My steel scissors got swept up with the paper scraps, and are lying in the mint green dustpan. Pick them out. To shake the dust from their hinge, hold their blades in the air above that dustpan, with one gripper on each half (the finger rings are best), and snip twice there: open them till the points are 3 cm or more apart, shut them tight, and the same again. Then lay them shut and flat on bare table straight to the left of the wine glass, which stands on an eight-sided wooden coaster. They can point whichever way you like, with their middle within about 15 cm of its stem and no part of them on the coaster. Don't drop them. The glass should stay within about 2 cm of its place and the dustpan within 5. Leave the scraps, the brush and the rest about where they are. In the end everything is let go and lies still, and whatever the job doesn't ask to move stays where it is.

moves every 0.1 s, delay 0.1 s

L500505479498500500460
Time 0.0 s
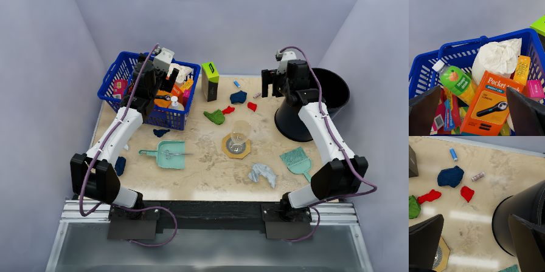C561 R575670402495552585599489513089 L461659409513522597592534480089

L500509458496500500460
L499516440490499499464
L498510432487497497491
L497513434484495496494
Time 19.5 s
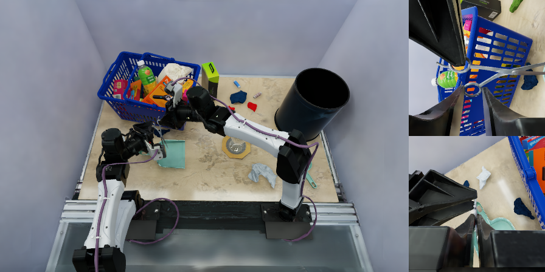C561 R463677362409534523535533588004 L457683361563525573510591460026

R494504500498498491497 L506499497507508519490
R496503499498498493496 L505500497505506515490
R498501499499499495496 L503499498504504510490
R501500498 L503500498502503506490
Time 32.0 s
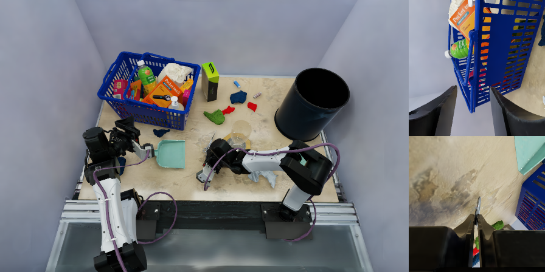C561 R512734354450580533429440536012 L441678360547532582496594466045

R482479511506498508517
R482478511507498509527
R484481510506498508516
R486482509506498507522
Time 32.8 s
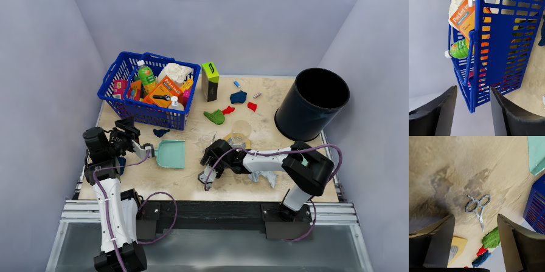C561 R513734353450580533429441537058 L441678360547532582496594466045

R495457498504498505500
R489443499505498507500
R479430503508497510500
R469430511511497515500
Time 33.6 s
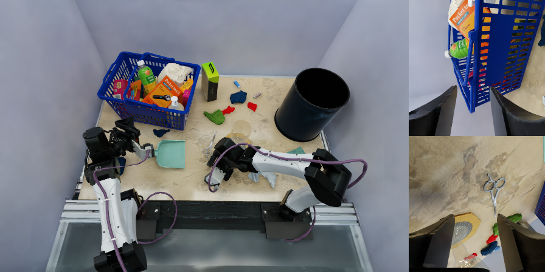C561 R522727347460588527423452543059 L441678360547532582496594466045

R462456518513496517500
R463457518513496517500
R467461518512497516500
R475470515510498514500
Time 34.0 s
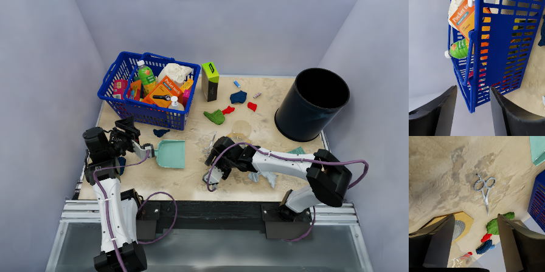C561 R519722349456585529425448541059 L441678360547532582496594466045

R482482511507498510500
R486489508505499507500
R489492506504499505500
R492495504503499504500
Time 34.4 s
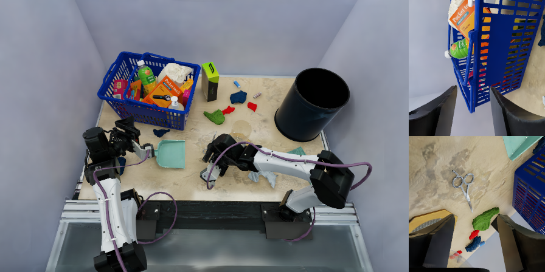C561 R515717351450580533429440536059 L441678360547532582496594466045

R495498502
R498501501
R501503499
R502505498
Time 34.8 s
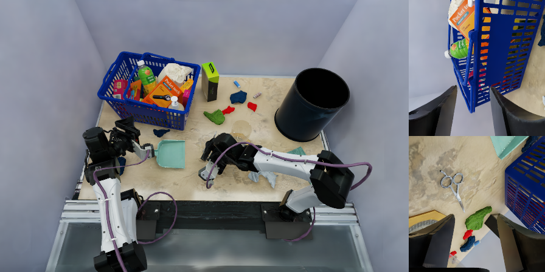C561 R513715352446577535431436534059 L441678360547532582496594466045

R503505498
R503505498
R503505498
R503505498
R503505498
R503505498
R503505498
R503505498
R502504498
R501503499
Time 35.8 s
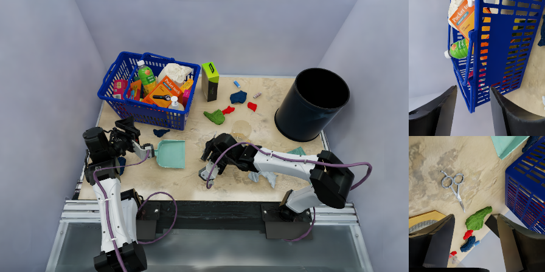C561 R513716352447577535431436534059 L441678360547532582496594466045

R501502499
R501502499
R501502499
hold
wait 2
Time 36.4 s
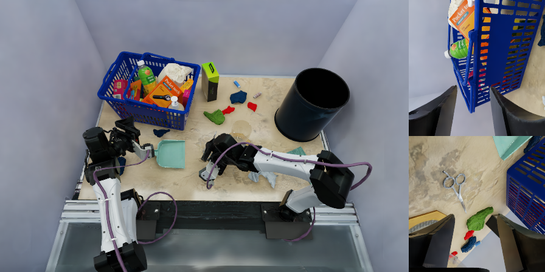C561 R513716352447577535431437534059 L441678360547532582496594466045

done
